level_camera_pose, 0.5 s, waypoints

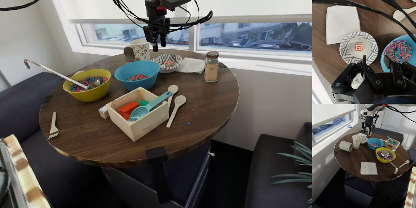R -12 234 690, -1 100 2, -59 1 -81, 52. Camera 354, -7 60 80, 99 11 0
R497559422499600502441501419052

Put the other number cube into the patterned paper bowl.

R464558378500600500438500422052
